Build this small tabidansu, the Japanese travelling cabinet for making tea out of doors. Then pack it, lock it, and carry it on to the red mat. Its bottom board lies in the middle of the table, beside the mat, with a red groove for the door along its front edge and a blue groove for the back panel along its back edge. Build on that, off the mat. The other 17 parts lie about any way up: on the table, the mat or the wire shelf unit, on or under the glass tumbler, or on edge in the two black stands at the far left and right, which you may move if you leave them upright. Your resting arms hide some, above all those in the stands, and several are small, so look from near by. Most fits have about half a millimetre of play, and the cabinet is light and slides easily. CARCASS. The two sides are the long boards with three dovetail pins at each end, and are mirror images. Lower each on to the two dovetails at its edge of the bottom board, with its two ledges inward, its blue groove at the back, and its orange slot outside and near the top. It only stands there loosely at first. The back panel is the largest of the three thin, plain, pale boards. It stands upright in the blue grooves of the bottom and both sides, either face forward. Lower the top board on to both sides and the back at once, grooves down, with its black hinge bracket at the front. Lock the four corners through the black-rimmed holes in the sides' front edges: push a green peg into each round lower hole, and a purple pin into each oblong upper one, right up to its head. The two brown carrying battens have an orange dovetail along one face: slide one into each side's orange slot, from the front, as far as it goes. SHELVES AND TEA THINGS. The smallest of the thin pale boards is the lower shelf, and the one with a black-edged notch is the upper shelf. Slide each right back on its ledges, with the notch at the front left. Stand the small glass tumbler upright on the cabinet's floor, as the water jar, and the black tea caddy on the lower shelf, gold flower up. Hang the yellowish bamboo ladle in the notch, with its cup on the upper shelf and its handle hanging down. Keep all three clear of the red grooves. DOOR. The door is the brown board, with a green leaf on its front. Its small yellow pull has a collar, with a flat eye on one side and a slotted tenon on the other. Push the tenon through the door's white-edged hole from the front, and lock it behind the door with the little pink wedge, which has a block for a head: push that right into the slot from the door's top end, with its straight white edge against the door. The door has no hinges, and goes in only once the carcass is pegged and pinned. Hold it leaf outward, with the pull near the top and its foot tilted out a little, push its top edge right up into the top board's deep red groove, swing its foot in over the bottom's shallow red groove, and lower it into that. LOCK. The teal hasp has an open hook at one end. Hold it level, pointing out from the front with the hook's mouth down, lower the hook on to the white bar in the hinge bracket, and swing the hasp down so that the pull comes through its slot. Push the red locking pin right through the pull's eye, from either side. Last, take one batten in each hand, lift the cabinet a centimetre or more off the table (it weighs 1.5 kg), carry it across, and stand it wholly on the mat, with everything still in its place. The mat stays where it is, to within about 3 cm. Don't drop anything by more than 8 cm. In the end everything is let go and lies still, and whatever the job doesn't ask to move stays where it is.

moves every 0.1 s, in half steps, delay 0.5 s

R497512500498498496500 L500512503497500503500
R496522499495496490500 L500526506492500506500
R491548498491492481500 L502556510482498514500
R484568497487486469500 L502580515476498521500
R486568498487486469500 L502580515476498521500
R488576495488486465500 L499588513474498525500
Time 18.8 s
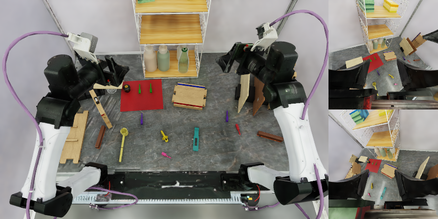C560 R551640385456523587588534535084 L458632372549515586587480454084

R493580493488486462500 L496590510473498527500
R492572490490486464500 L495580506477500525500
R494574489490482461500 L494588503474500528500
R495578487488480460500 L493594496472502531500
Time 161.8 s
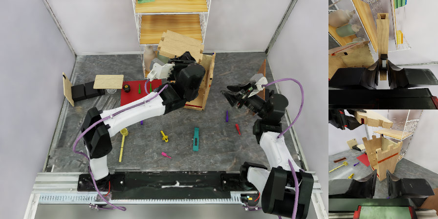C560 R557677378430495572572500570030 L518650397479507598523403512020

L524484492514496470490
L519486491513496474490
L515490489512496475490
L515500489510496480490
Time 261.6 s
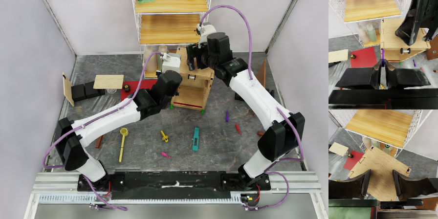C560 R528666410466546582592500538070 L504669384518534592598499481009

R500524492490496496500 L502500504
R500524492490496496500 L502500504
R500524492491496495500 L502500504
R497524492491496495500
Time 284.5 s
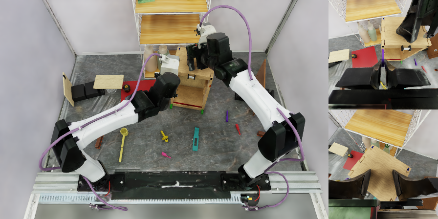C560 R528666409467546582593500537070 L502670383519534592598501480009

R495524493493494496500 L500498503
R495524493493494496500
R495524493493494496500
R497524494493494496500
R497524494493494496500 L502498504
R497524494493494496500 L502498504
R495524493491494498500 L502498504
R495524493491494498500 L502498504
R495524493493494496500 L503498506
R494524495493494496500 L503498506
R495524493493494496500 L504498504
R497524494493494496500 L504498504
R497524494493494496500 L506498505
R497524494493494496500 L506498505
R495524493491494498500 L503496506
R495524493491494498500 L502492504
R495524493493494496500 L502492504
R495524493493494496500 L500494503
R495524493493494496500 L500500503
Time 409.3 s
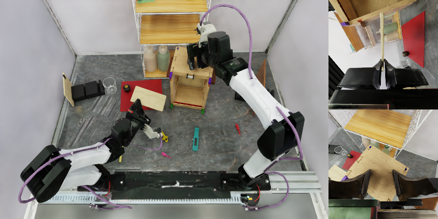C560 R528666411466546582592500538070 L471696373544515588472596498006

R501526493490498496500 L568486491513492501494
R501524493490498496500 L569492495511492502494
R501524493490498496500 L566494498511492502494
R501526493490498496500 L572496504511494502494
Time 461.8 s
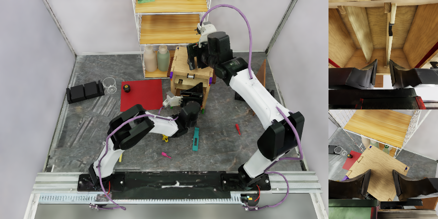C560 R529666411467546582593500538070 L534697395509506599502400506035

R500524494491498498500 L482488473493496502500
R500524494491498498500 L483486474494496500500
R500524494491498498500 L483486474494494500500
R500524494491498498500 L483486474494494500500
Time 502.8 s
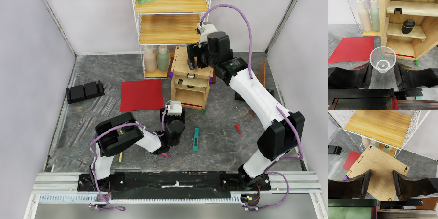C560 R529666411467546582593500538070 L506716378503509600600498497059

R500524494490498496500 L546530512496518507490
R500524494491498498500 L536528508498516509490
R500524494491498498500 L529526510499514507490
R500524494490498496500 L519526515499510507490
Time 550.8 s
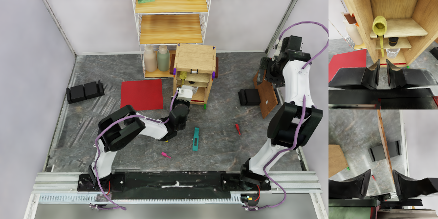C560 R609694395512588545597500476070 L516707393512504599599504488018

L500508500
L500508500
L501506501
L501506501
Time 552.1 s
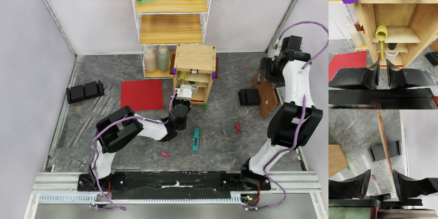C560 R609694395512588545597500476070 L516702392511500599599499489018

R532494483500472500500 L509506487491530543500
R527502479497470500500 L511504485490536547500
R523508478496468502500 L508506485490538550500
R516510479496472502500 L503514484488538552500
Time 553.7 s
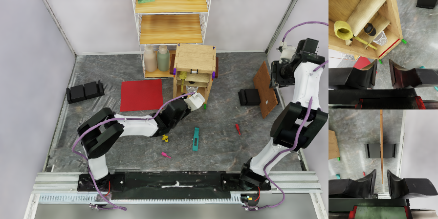C560 R616694392500588547600500500034 L518712382548539578562549438035

L492486474493552534500
L490488472495554533500
L489492471492554533500
L484494470492556533500
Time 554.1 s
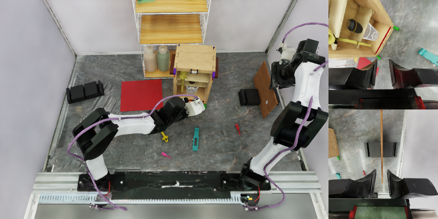C560 R616694392500589546600500500034 L516716378554555564536554424035

L483492471492554533500
L480494466492556533500
L478496464490556532500
L474500463490556532500
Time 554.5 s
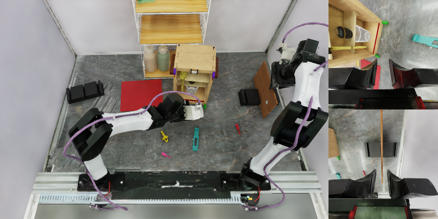C560 R616694392500589546600500500034 L514717374556567549509554416035

L471506460489554533500
L468512458488554535500
L465516455485554538500
L464522454483554539500
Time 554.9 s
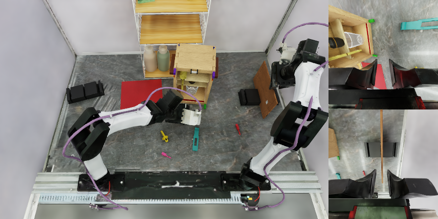C560 R616694392500589546600500500034 L511717370554578533481549415035

L459528452482552541500
L454528447481552542500
L453524444481552542500
L465516455483540531500
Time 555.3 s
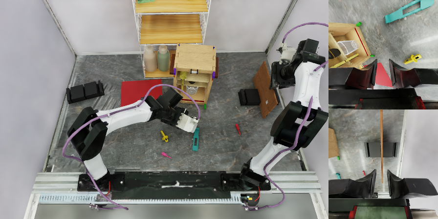C560 R616694392500589546600500500034 L507717365547586519455542421035

L467514459484536529500
L470512462484534526500
L473512462487534526500
L474510469488528522500
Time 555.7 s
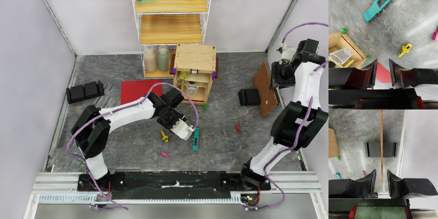C560 R616694392500589546600500500034 L501720361533594505433527431035

L476508470490524520500
L478506474490522520500
L478506477490522520500
L479506476490522520500
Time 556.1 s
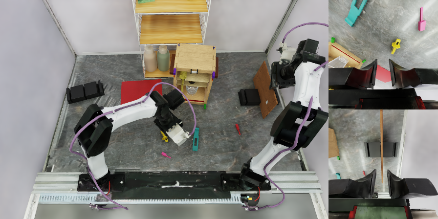C560 R616694392500589546600500500034 L498722357523597497422516440035

L478506477491520519500
L479506478492518517500
L484504482492514515500
L487502485492512512500
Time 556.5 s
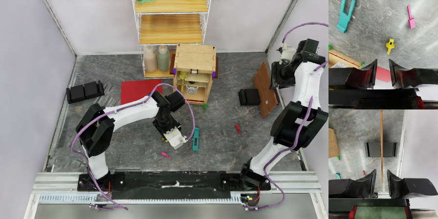C560 R616694392500589546600500500034 L496723354517598493416510446035

L488502486493508510500
L489502488493508510500
L491500489495508509500
L492500490493506507500
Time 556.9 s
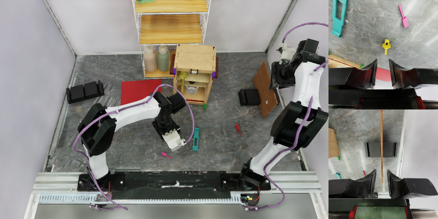C560 R616694392500589546600500500034 L494723353512599491413506451035

L494500492495504506500
L494500495
L497502497
hold
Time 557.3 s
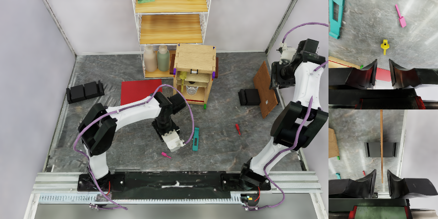C560 R616694392500589546600500500034 L494723352509599490412503453035

hold
hold
L501508501
L500514503
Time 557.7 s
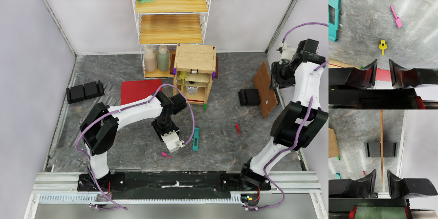C560 R616694392500589547600500500034 L493723351506599488411500455035

L502528504497500497500
L500540506
L500548506496500496500
L500548500496500496500
L501538501497498494500
L501532501498496493500
L501530501498496493500
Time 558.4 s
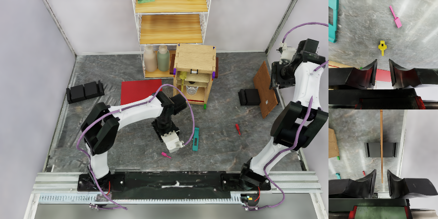C560 R616694392500588547600500500034 L493725352506599487411499455035

L500530500497496494500
L500528500497496494500
L500528500497496494500
L499530499496496496500
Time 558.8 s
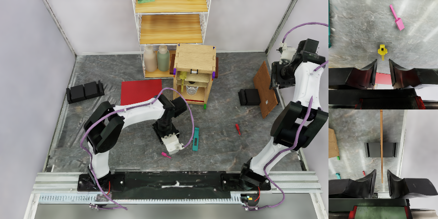C560 R616694392500588547600500500034 L493730351505599487410499457035

L499524499496496496500
L499520499496496496500
L496514499496496496500
L496512499496496496500
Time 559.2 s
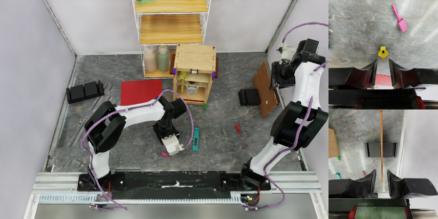C560 R616694392500588547600500500034 L493733352506599487410499457035

L494512497496496496500
L494512497496496496500
L496510499
L500504500
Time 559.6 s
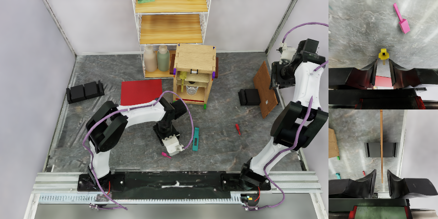C560 R616694392500588547600500500034 L494734352506599487410500457035

hold
hold
hold
L499500499500500500464
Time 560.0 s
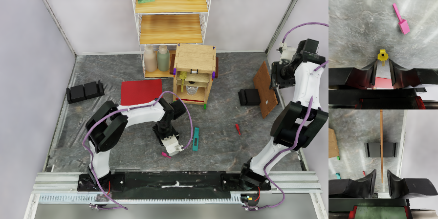C560 R616694392500588547600500500034 L493736351507599485411499455035

L500500500500500500464
L500500500500500500478
L501500501501500499492
L501498501501500499492
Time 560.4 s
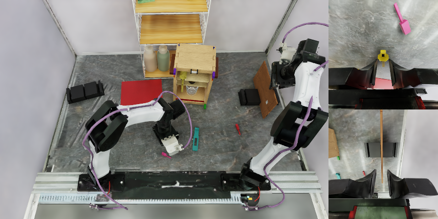C560 R616694392500588547600500500034 L493736351508599485411500455035

L501500501501500499492
hold
hold
hold
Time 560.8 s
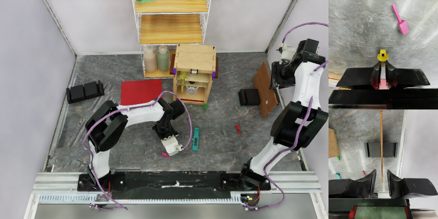C560 R616694392500588547600500500034 L492736351507599485411499455008

hold
L501496501
L501492501
L501486501500492500492
L501482501500484500492
L502480504500470500492
L502478504500458500492
L502476507501448499492
L500476508501442499492
L502476510501438499492
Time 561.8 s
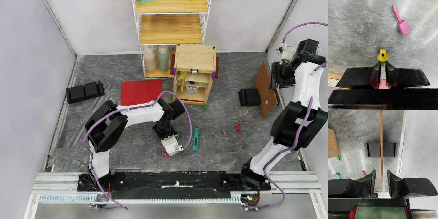C560 R616694392500588547600500500034 L492736351508599485411500454008

L501476511504436498492
L502474510504436498492
L502474513504434498492
L501474511504434498492
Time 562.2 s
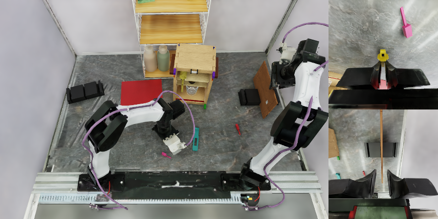C560 R616694392500588547600500500034 L492736351509599486421499439008

L499476513504434498492
L499478513506436500492
L498478514506436500492
L495480514506436500492
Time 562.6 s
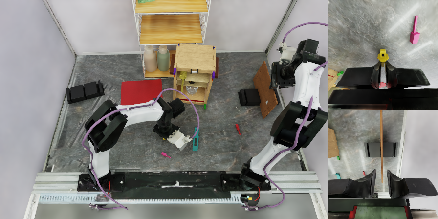C560 R616694392500588547600500500034 L492736351513598488440498420008

L495482514507434501492
L492482515507434501492
L495482514509434502492
L494486516509440502492
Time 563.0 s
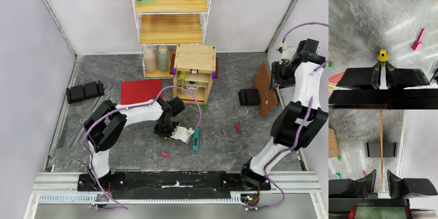C560 R616694392500588547600500500034 L492736351516598491464497407008

L494490516509444502492
L492494515507456501492
L494498513506466503492
L492498512506478503492
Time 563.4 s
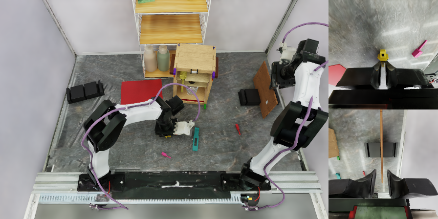C560 R616694392500588547600500500034 L492736352517598496491497400008

L492500512506484505492
L491500510506490505492
L491500510506492505492
L491500510506492505492
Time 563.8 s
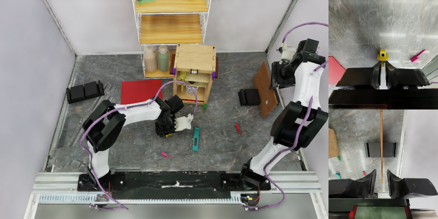C560 R616694392500588547600500500034 L493736352518598500511498401008

L491500510506492505492
L492500509504494504492
L492500509504496504492
L492500509504498504492
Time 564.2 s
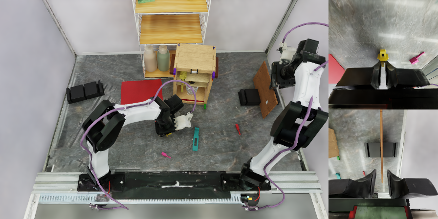C560 R616694392500588547600500500034 L493736352518598501515498401008

L493500507504498504492
L493500505
L496500502
hold
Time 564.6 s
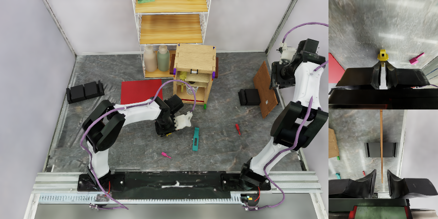C560 R616694392500588547600500500034 L493736353518598501517498402008

hold
L497500500500502500524
L497500500500502500524
L499500499500502500522
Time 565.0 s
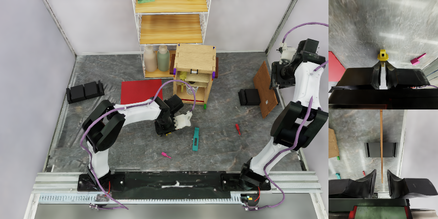C560 R616694392500588547600500500034 L492736353517598503518500402008

L501500484494504500500
L502502483493504499500
L502500483493504499500
L501500484494504500500
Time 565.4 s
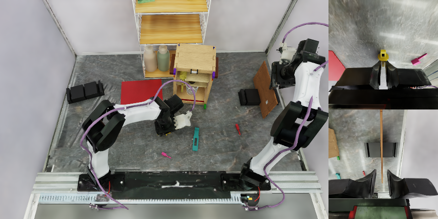C560 R616694392500588547600500500034 L491736356516598507519504402029

L501496484494504500500
L502492489
L501482490496500496500
L503472494498500490500
L510462501503500479500
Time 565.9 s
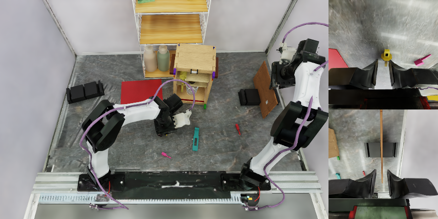C560 R616694392500588547600500500034 L491736356516598507519504402031

L516450506507500469500
L520448513512500454500
L527450524514500443500
L531456528518500435500
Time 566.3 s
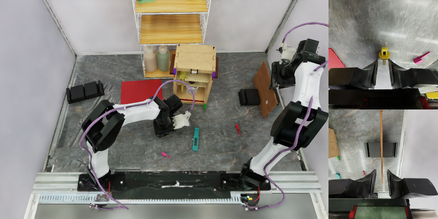C560 R616694392500588547600500500034 L489736353514599503519501402031

L541458532519500431500
L547456535522502428500
L550454537523504427500
L550450540523504427500
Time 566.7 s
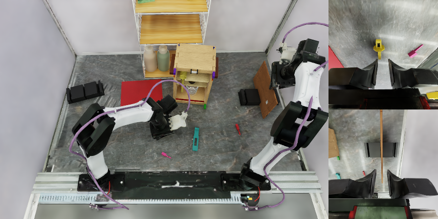C560 R616694392500588547600500500034 L487732350526597503519498402031

L550448540525504428500
L550446540526504429500
L549446539528504431500
L547444540527504435500
